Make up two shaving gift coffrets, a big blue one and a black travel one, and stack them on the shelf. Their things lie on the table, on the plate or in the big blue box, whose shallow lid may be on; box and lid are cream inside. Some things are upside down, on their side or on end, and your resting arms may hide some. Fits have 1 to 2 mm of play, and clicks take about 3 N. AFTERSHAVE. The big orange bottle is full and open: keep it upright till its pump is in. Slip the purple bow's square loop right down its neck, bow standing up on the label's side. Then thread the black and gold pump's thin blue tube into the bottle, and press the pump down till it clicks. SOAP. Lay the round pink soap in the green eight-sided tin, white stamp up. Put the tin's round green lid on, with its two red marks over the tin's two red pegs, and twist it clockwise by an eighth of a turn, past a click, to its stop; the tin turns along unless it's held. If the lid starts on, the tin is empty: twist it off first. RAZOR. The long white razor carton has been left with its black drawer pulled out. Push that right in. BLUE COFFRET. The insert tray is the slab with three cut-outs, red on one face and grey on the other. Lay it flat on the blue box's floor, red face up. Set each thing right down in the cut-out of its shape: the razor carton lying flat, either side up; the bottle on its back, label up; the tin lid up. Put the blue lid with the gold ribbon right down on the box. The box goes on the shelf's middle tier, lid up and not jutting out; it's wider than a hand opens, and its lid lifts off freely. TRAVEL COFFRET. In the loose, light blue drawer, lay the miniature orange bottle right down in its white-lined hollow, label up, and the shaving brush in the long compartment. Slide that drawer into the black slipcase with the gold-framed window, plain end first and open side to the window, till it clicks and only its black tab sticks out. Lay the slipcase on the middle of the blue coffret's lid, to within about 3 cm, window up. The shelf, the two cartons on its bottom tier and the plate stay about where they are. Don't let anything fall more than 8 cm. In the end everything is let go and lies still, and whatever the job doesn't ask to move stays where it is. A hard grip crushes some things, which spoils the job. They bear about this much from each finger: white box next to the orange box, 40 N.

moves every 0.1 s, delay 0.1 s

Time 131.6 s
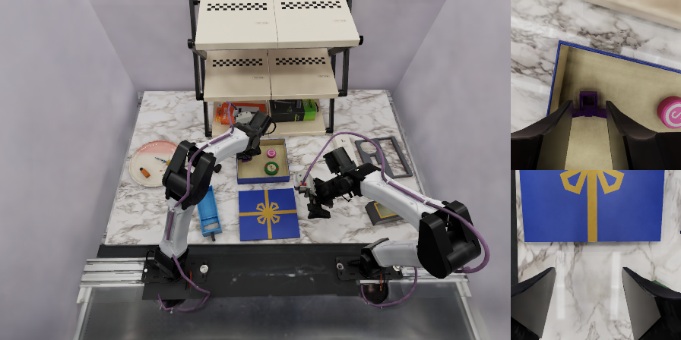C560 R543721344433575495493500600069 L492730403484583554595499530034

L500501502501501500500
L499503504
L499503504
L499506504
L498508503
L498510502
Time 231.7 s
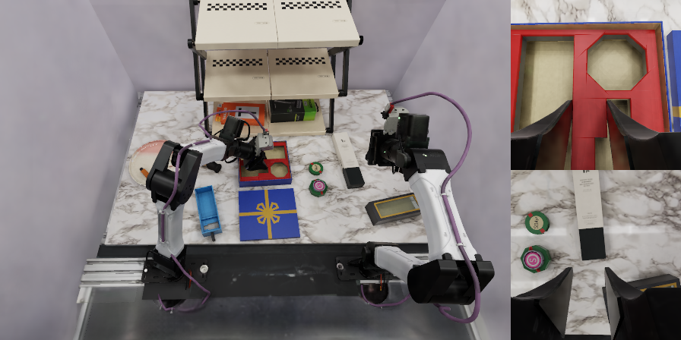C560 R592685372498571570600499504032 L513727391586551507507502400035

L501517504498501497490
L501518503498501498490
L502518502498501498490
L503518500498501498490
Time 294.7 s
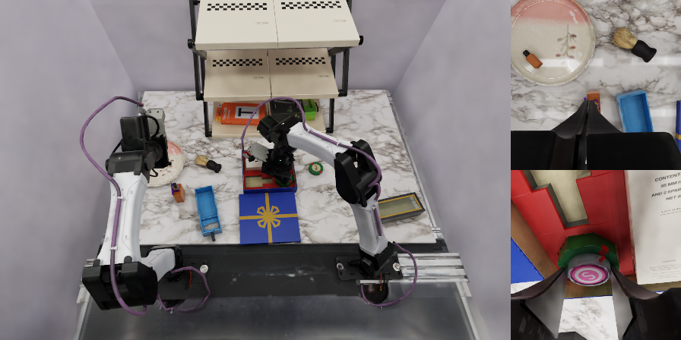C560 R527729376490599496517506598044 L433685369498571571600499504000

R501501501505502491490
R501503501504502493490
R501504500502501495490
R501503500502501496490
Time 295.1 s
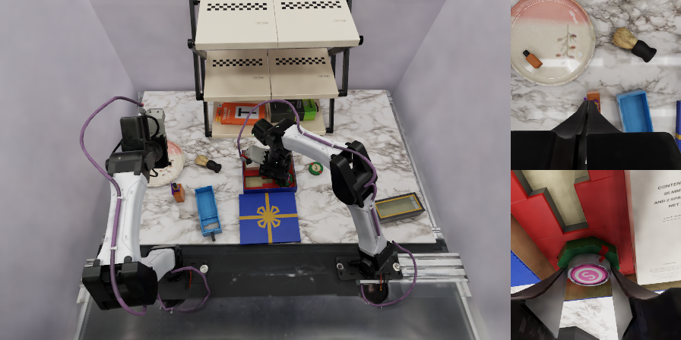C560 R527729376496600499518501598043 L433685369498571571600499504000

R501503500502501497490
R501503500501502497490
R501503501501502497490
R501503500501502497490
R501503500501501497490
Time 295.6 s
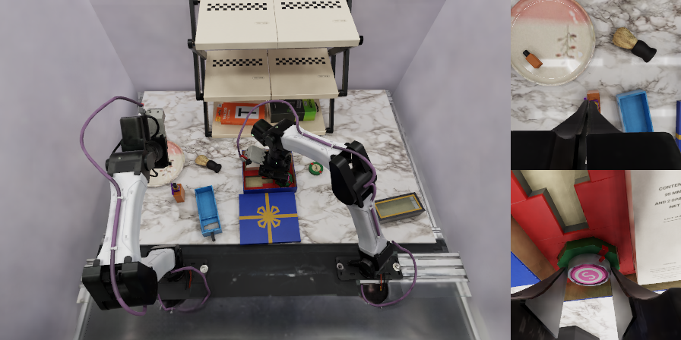C560 R527730376497600500518501598044 L433685369498571571600499504000

R501503500
R501502500
R502502501
R502502501
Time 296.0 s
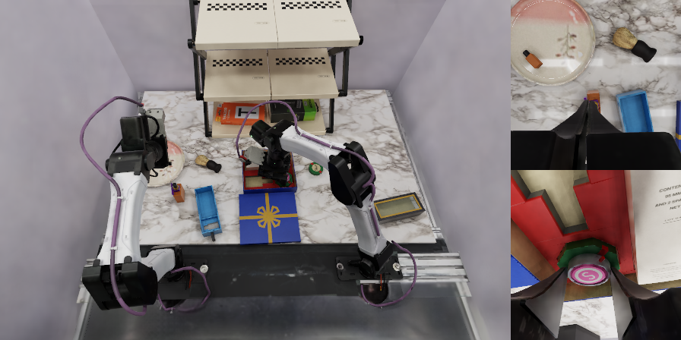C560 R527730376499600501518499598043 L433685369498571571600499504000

R501502500
R501502500
R500500500
hold
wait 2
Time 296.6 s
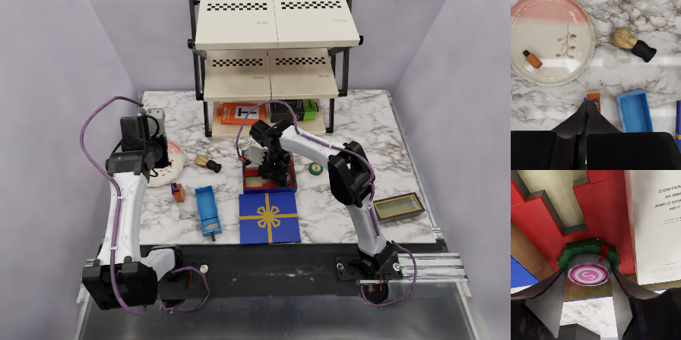C560 R527730376499600501518499598044 L433685369498571571600499504000

hold
R500500500500500500514
R500500500500500500507
R500500500500500500506
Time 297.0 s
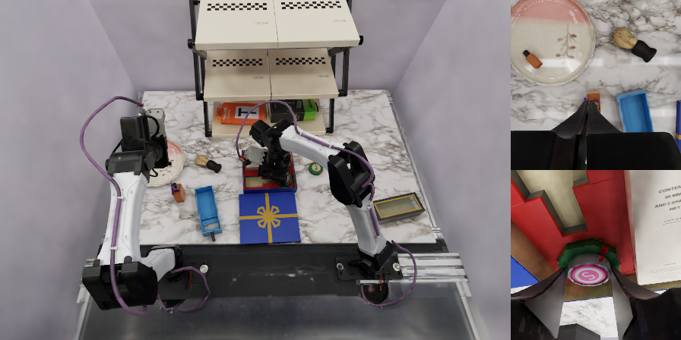C560 R527730375500600500518500598048 L433685369498571571600499504000

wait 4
R501497499
R502495498500500500500
R504490495498500499500
R506484494498500498500
R505472496498498500500
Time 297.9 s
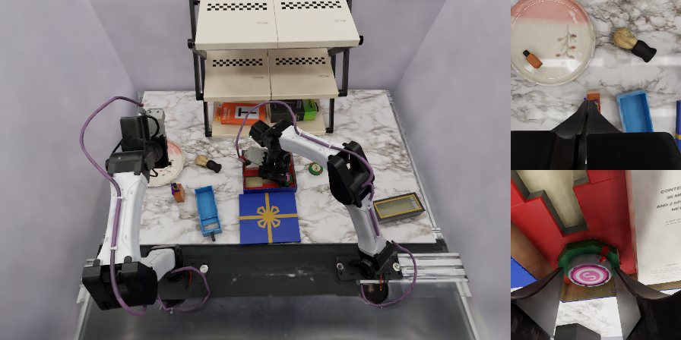C560 R527730375500600500519500598051 L433685369498571571600499504000

R503461501499496503500
R512454510502493509500
R521452516503490513500
R544456522505490516500
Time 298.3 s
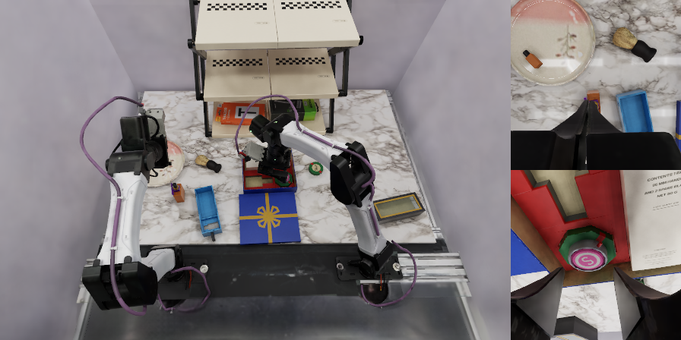C560 R527724377498600500516501599051 L433685369498571571600499504000

R558457527507490518500
R565472526507492518500
R562486528508493518500
R547505519506495514500
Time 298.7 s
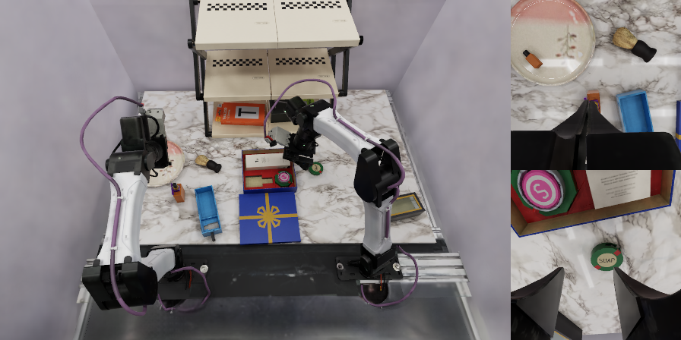C560 R547717386486599502515500599051 L433685369498571571600499504000

R534516510504496511500
R512513502504495508500
R496505498504494507500
R490496499505495506500
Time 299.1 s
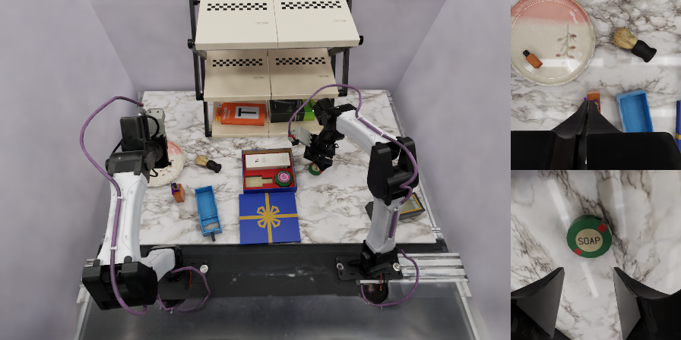C560 R561725388480598500517503598051 L433685369498571571600499504000

R490491499504496506500
R492490498504496505500
R493489497503496504500
R493489496503496504500
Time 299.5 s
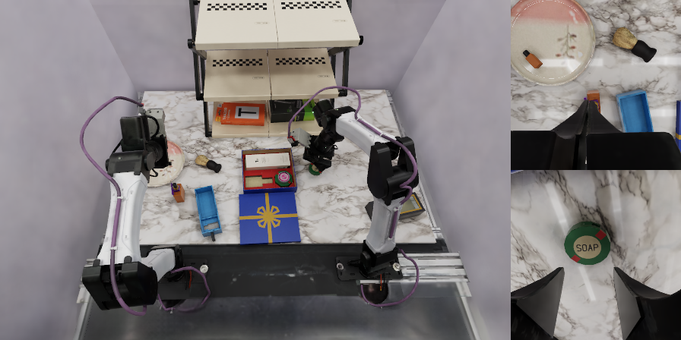C560 R561726389478598502516502599051 L433685369498571571600499504000

R493488496503496504500
R494488496503497504500
R494488496503497503500
R496488499503498503500
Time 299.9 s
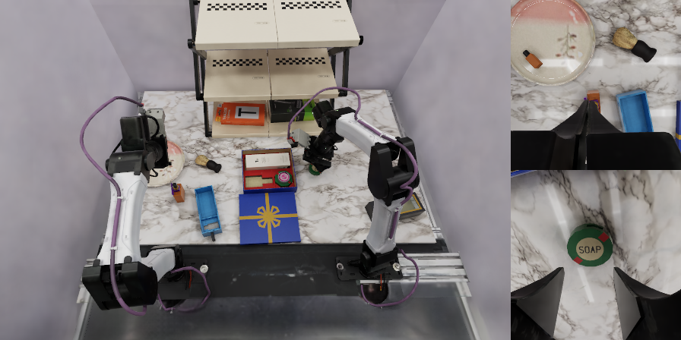C560 R560726388477597502514502599051 L433685369498571571600499504000

R497492500
hold
R501503500
R502503500
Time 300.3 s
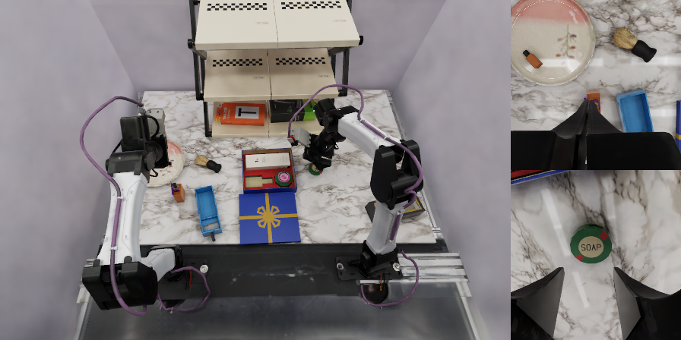C560 R559723388474597504513499599051 L433685369498571571600499504000

R502503500
R501503500
R501503500
R501503500
R501503500
R501503500
R501503500
R501503500
R501502500
R501502499
R500502499
R500502499
R500502500
R501502500
R501502500499500499531
R500502500499500499531
R499503503501501500523
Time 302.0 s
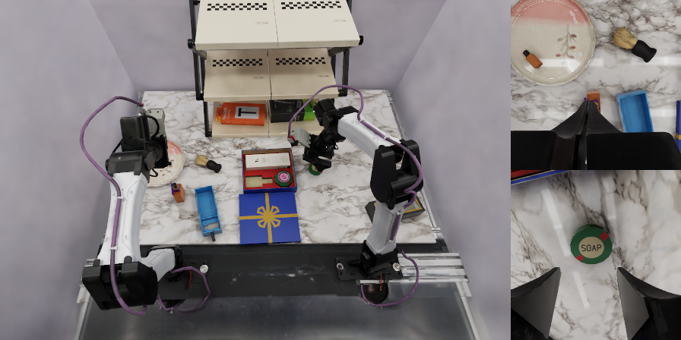C560 R559723388474597504513499599069 L433685369498571571600499504000

R499504507503501500500
R499511508503501500500
R498520507
R499525504500501499500
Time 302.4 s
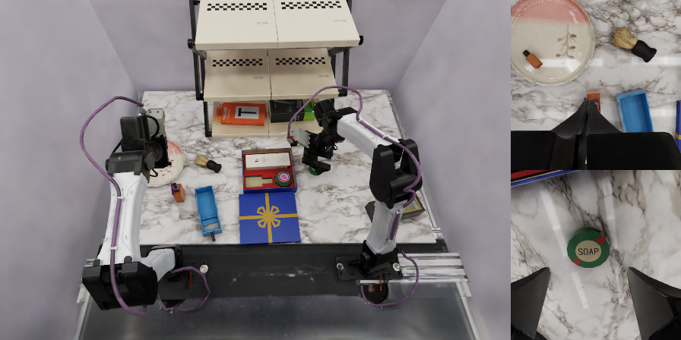C560 R558725389474596505513498599081 L433685369498571571600499504000

R499527502
R499520501500501499500
R498515501
R498508501501501499500
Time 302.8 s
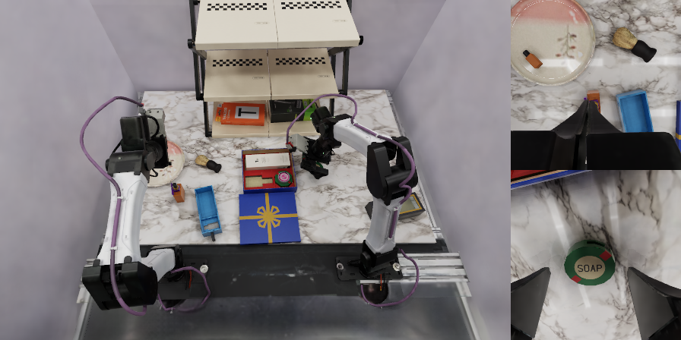C560 R558733388475597502513501599081 L433685369498571571600499504000

R498505501
R499502501
R499502500
hold
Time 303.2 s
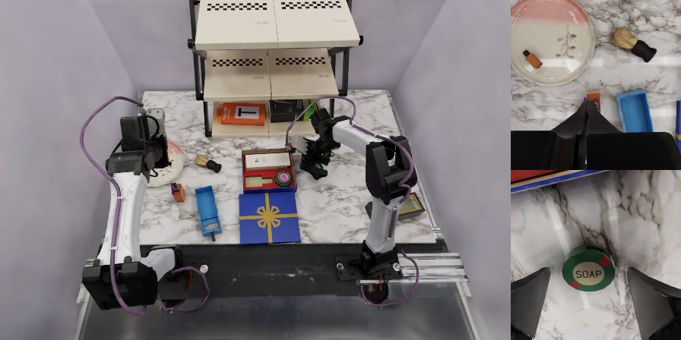C560 R558734389475597503513500599081 L433685369498571571600499504000

hold
hold
hold
hold
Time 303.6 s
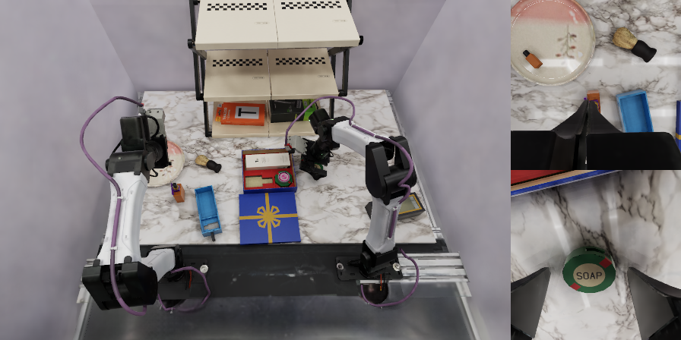C560 R558735389475597503513500599081 L433685369498571571600499504000

hold
hold
R500500500499500500460
R500500500499500500460
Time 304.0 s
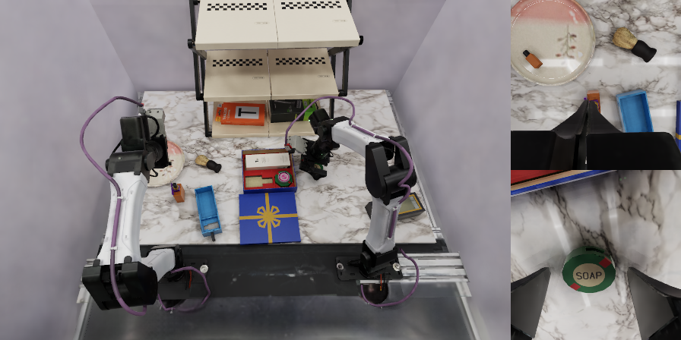C560 R558735389476597504514500599076 L433685369498571571600499504000

R500500500499500500466
R500499500500500500485
R500499501500500500485
R500499501500500500485
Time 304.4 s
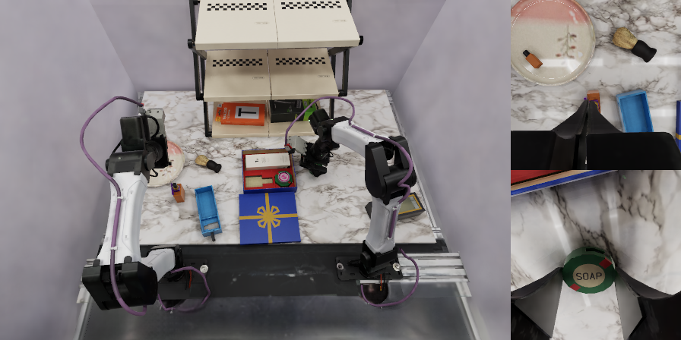C560 R558735389476597503514500599052 L433685369498571571600499504000

R501496496498499500490
R502493491496499500490
R498476485493497502490
R495460480492496504490
R477439484496494509490
R461425488501492515490
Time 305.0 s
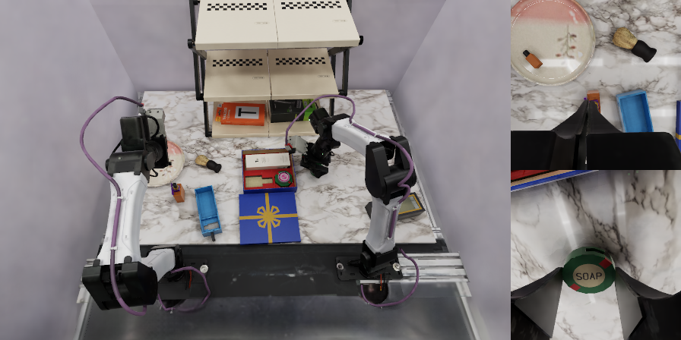C560 R558732386476597497513506599052 L433685369498571571600499504000

R440430488507487520490
R427439486510485524490
R438468480507486520490
R452492479503490515490
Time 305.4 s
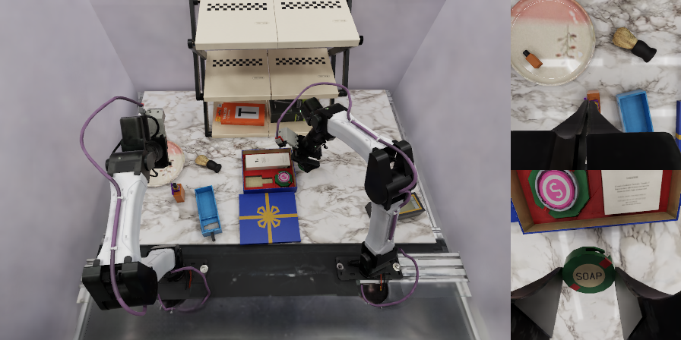C560 R542718382464593496500504600052 L433685369498571571600499504000

R470504486501495510490
R481506490501498507490
R485499497502499506490
R487498499502500506490
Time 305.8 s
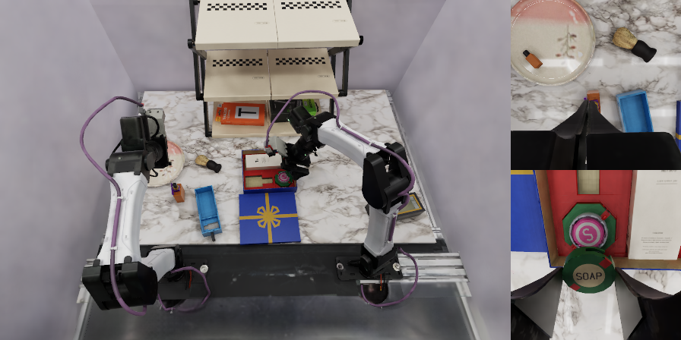C560 R534721377460591492493506600052 L433685369498571571600499504000

R489497497502499505490
R491497496501499505490
R494496497501499504490
R494494498501500504490
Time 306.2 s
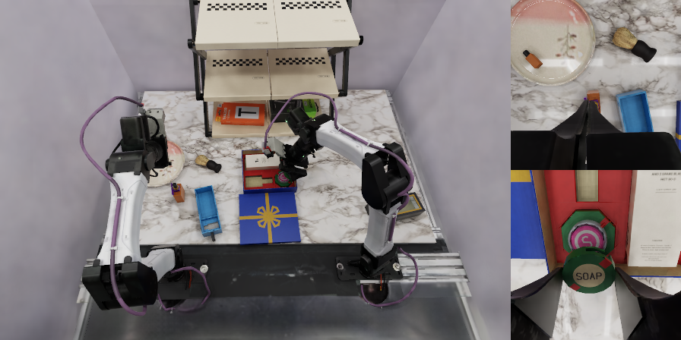C560 R532722377459591493493505600052 L433685369498571571600499504000

R495494499501500504490
R495494498501500504490
R495494498501499504490
R496493499501499503490
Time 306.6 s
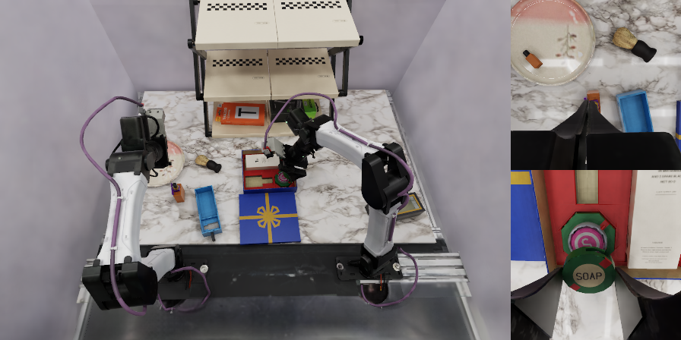C560 R532723376458590493493505600052 L433685369498571571600499504000

R497492500501500503490
R498492501
R499492501
R500494501
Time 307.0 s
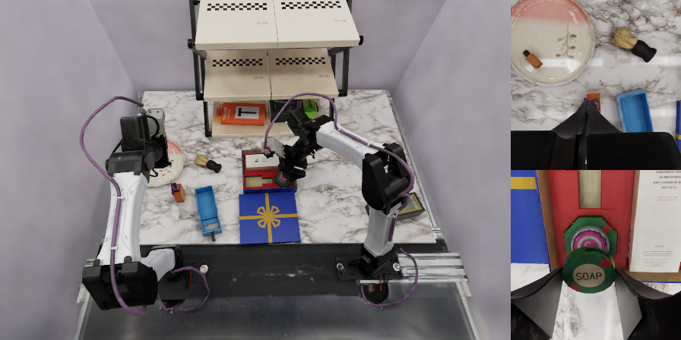C560 R531722376456589492493505600052 L433685369498571571600499504000

R501498501
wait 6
R498503501500500499490
R496505502501500498490
R496505503
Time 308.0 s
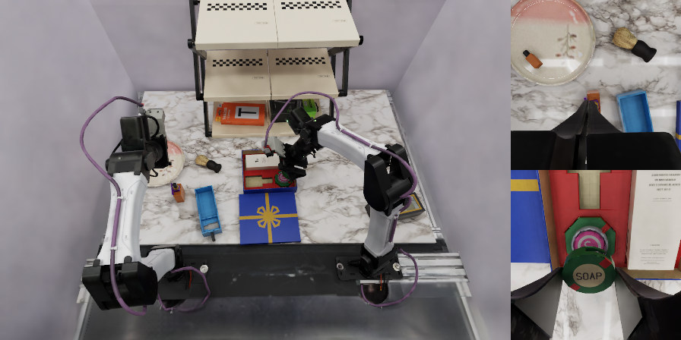C560 R530720376455589493493504600052 L433685369498571571600499504000

R495508502
R494510502
R496511502
R497512501
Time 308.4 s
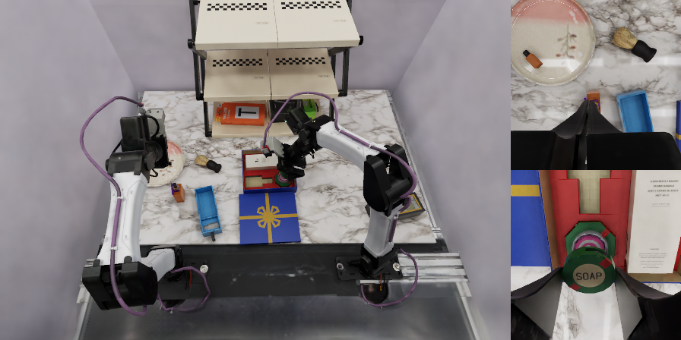C560 R529720376454589494493503600052 L433685369498571571600499504000

R498514501499500497490
R498516500499500497490
R498517499499500496490
R498519499499500496490
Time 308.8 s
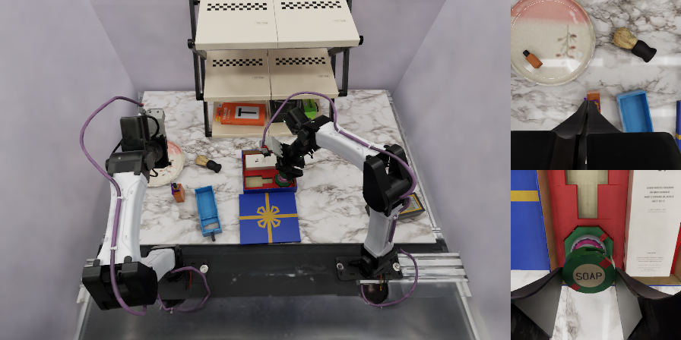C560 R528720376453588495493502600052 L433685369498571571600499504000

R498520499498500496490
R501523498498500494490
R503525498498501493490
R504523498498501493490
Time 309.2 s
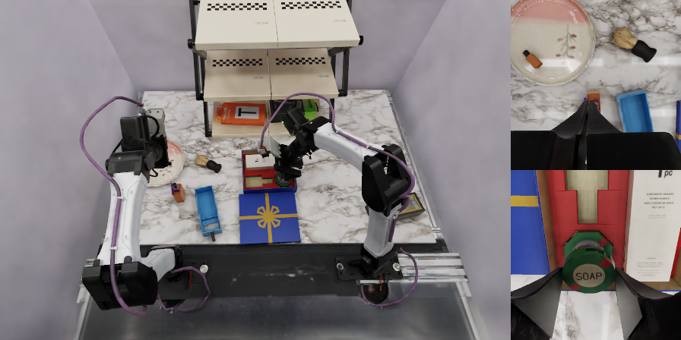C560 R526721376453588495493502600052 L433685369498571571600499504000

R504522498499501491490
R503520499499501489490
R503520499500500487490
R502518499500500486490
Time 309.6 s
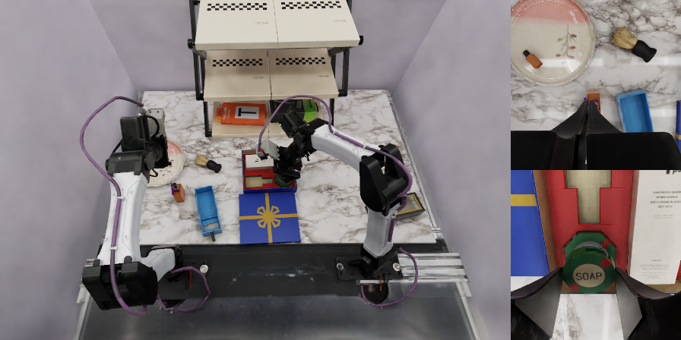C560 R526724375457590495493502600052 L433685369498571571600499504000

R503514502501500486490
R500500500500500500490
R500500500500500500490
hold
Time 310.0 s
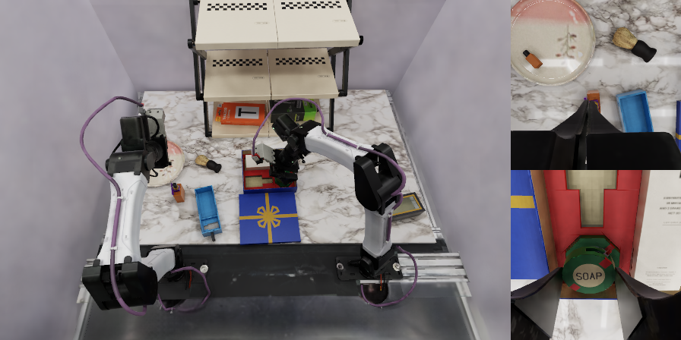C560 R526725375463593495493502600052 L433685369498571571600499504000

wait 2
R501499498
R502498496499500500490
R501495497
R501492497
R500491498
R499489499
R499489501500499502490
R499489504501498503490
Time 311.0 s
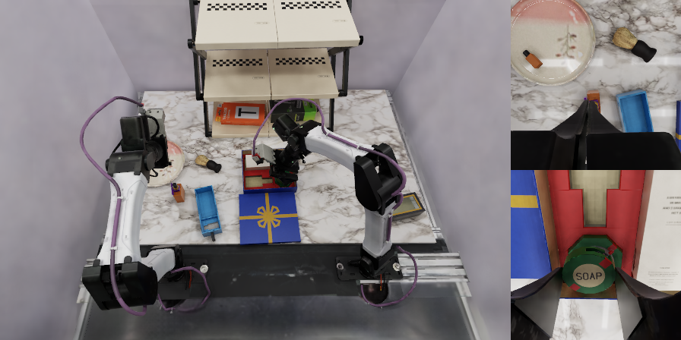C560 R526725374463593494493504600052 L433685369498571571600499504000

R501489506501498505490
R505489507501497506490
R508490508502497506490
R510491507502497506490
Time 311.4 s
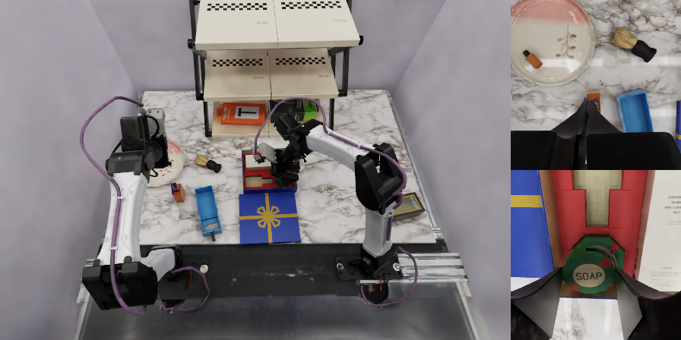C560 R526725374460591492492505600052 L433685369498571571600499504000

R509493504501497504490
R508497502501497503490
R506499502501498502490
R505499500
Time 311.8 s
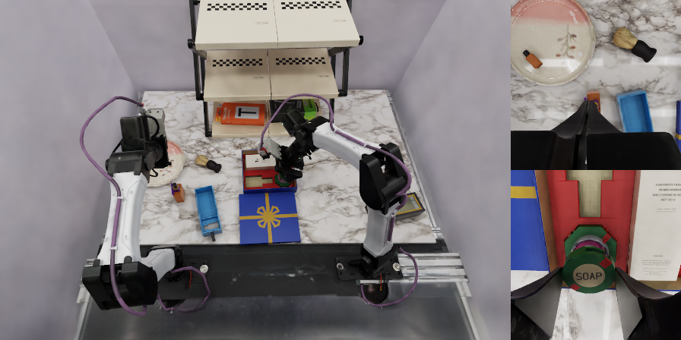C560 R528723376457590492492505600052 L433685369498571571600499504000

R503498501
R502497502502498501490
R502497502502498501490
R502497502502498501490
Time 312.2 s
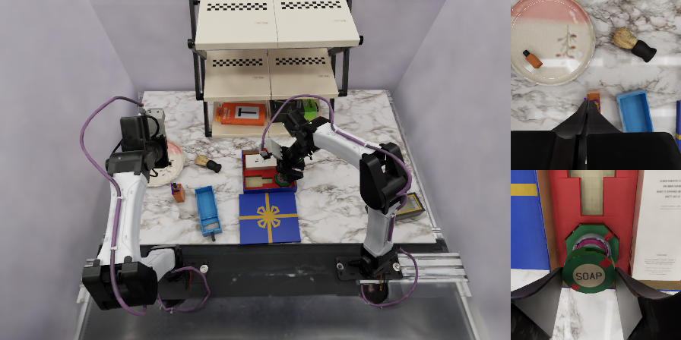C560 R529723375457590492492505600052 L433685369498571571600499504000

R502497502
R501498501
hold
hold
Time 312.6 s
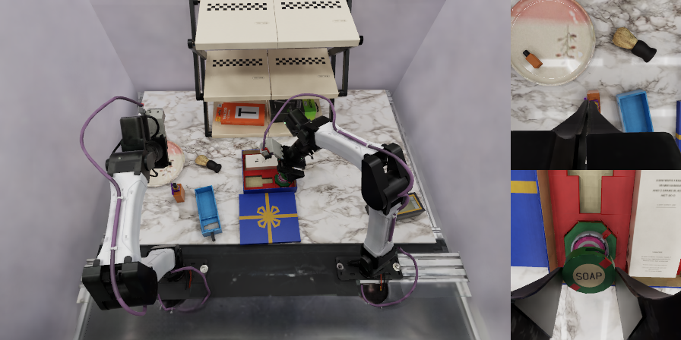C560 R529722376456589493491504600052 L433685369498571571600499504000

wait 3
R497502500
R495504500
R495504500
R494506499
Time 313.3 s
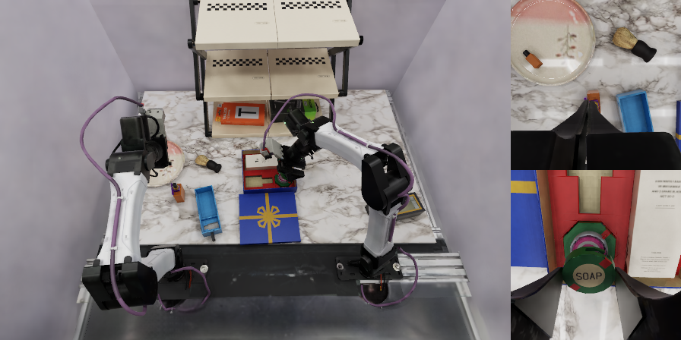C560 R529722376456589493490503599052 L433685369498571571600499504000

R495508498
R495509498
R494510497
R493510497
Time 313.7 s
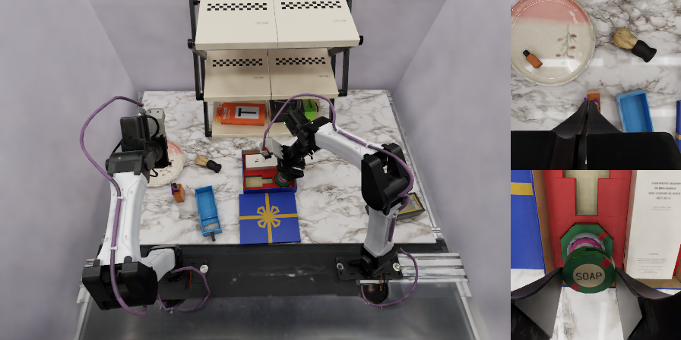C560 R529723377455589494490502600052 L433685369498571571600499504000

R492512497
R495514495498501496490
R498517494497502494490
R500517494497502493490
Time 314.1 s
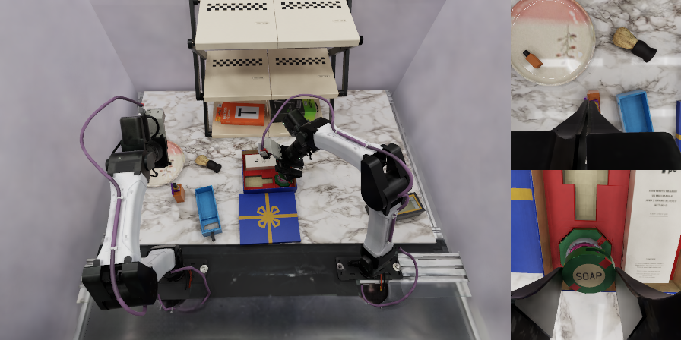C560 R527723377454589495489501599052 L433685369498571571600499504000

R501516496498503491490
R502517497498503489490
R502517498499503487490
R502517498499503486490
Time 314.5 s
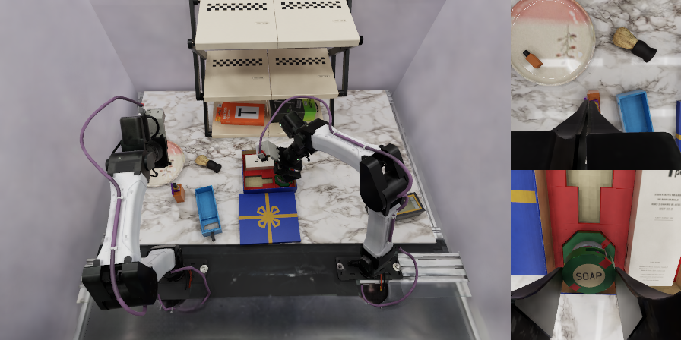C560 R527724376457590495489500599052 L433685369498571571600499504000

R502517499499503485490
R502514501499503486490
R502512503500503486490
R502511502500503485490
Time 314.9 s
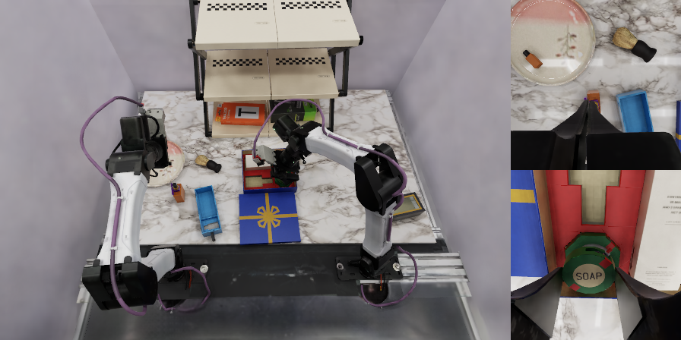C560 R526726375465594496489500599052 L433685369498571571600499504000

R500513502500503487490
R498514501500502490490
R499514501499502492490
R500513500498502494490
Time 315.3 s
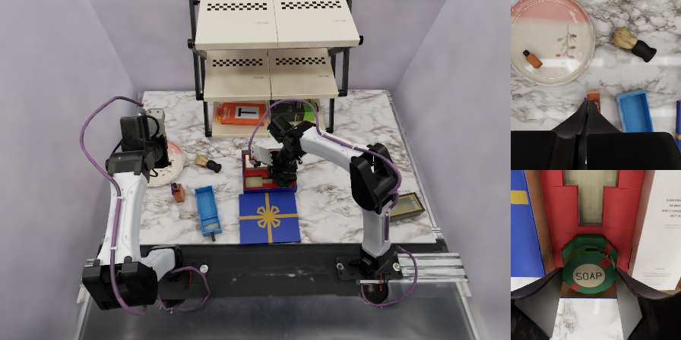C560 R526726375471596498489499599052 L433685369498571571600499504000

R499512500498502494490
R499511500498502495490
R499510500498502495490
R499510500498502495490
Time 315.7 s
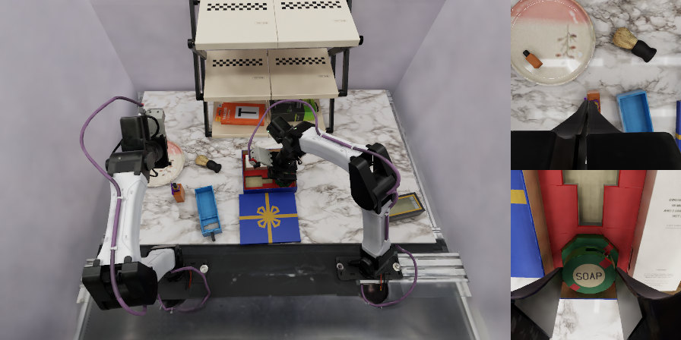C560 R526727375472596498489499599052 L433685369498571571600499504000

R499509500499502496490
R499506500499501497490
R499502500
R499502500
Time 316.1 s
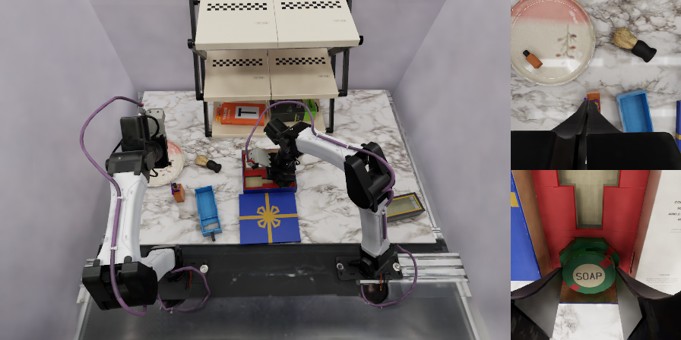C560 R526729375476597497491501600052 L433685369498571571600499504000

R499502500
R499502500
R499502500
R499502500
R499502500
R500500500
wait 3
R500501500
R499502501501500501490
R500503500501505500490
R501505500500510500490
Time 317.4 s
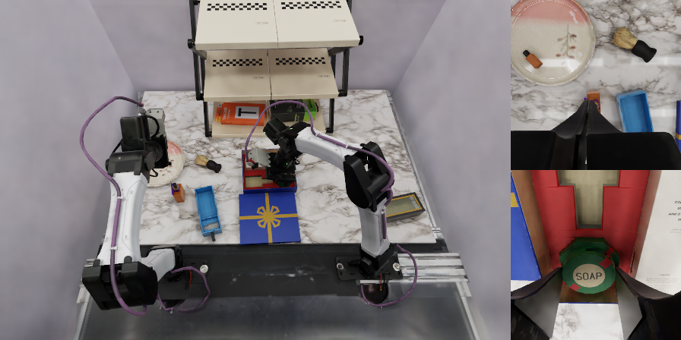C560 R526729375477597497491501600052 L433685369498571571600499504000

R501505500500516500490
R501505500500521500490
R501505500500524501490
R501505500500526501490
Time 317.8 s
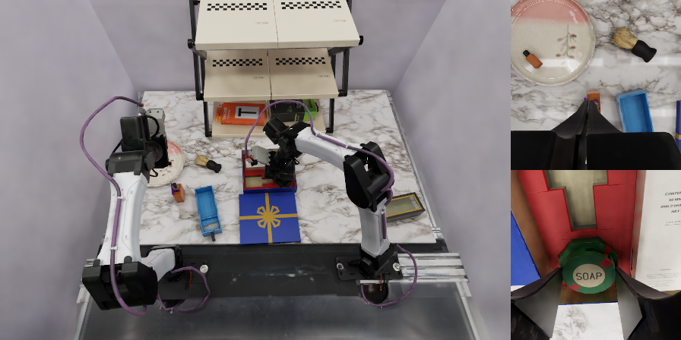C560 R526729376477597499504501600052 L433685369498571571600499504000

R502505500501527501490
R502505500501529501490
R502505500501528501490
R502505500500528501490
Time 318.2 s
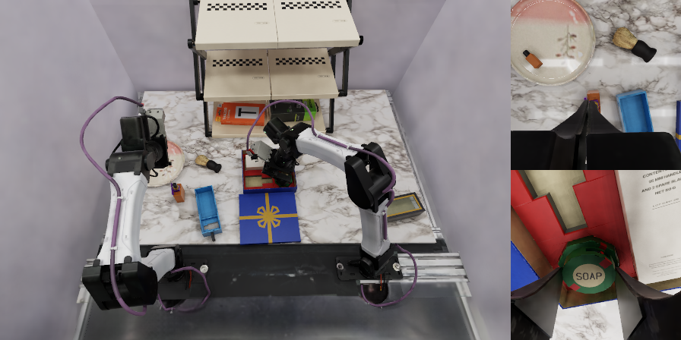C560 R526729376477597505526501597052 L433685369498571571600499504000

R502505500500527500490
R502505500500528500490
R502505500501528501490
R502505499501529501490
